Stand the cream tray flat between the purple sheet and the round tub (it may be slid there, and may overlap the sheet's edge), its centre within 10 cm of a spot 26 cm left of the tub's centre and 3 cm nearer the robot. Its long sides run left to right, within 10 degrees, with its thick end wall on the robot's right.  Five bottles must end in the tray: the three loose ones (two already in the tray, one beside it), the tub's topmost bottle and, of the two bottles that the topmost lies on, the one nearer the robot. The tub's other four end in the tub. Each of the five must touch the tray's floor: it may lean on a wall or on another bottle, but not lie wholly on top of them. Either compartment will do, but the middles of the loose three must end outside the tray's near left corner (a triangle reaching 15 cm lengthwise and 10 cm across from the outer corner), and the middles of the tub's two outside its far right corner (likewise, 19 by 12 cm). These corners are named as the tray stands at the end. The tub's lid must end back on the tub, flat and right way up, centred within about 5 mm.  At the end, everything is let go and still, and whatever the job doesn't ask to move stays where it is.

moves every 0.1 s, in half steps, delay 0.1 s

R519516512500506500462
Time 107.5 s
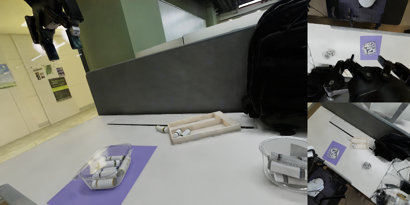C515 R455484334504600498411504546083e392404232

R540532524500514500462
R560548537500520500465
R575558545500526500474
R581560551500528500483
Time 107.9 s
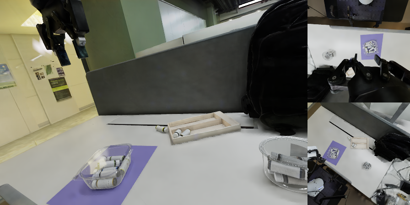C515 R459488336504600499414504551058e394402235

R568544544500522500491
R571538548500522500500
R573538549500524500500
R579542553500526500500
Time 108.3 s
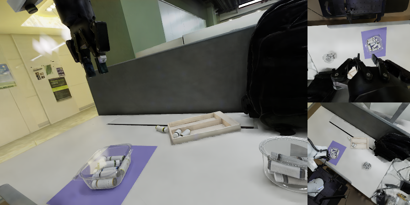C515 R467496341503600498420503560045e400399246

R569536546500522500500
R571540548500522500500
R573542549500524498500
R579546553502526498500
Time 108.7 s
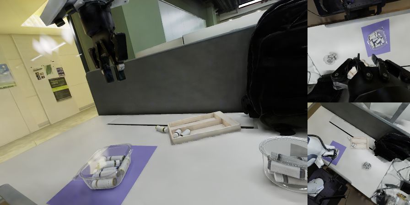C515 R476503346502600498426503568045e407399255

R569536546500522498500
R571540546500522498500
R575542549500524498500
R581546553502526498500
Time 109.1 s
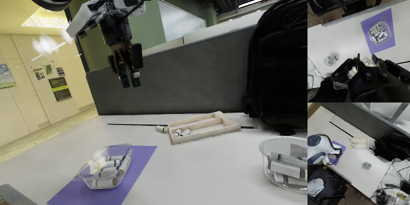C515 R484509352502600498434502575045e415399265

R571538546500522498500
R573542547500522500500
R575544551500524500500
R581548555502526500500
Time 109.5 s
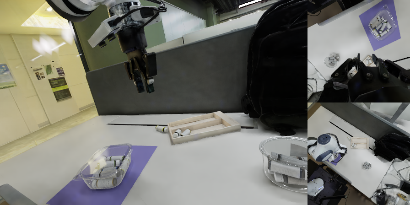C515 R494517357501600498443502582045e423402274

R571540548502522500500
R571542550502522500500
R573544553502524500500
R578548557504526500500
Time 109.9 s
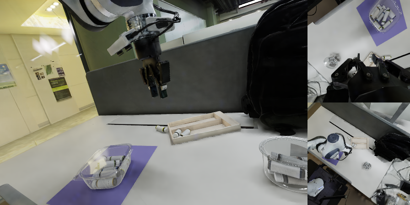C515 R501523362501600497450503587045e430406282

R567540550504522500500
R569544552504524502500
R571546556504526502500
R578548559504528502500
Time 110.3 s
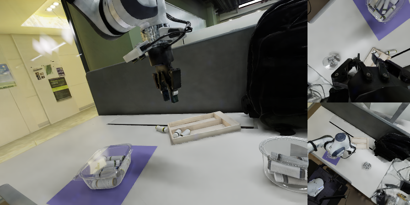C515 R510530367501600497459503591045e437412289

R567540552504522502500
R569544554504524502500
R571546554504526502500
R578548557504528502500
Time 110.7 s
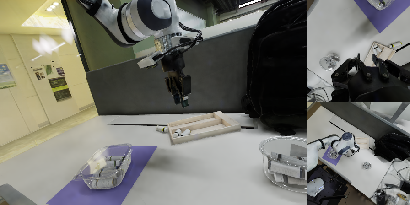C515 R519537372501600498469502595045e443419296

R565540550502522502500
R567544550502522502500
R567548550502524504500
R571552554502526504500
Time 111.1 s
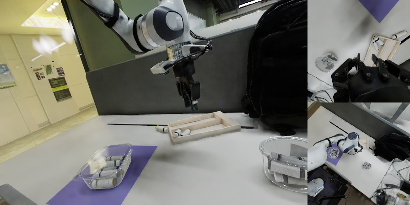C515 R528544378502600499479501598045e449428302

R560542545500522504500
R556550541500520504500
R548552540500520504500
R544552536502520504500
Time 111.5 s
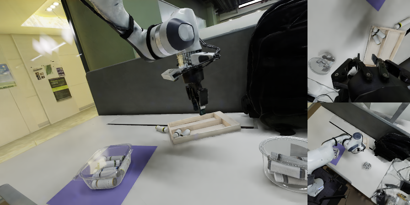C515 R535551383502600499488501599045e455438307

R539548533502518504500
R535540527502516504500
R526532522500512504500
R520524518500508504500
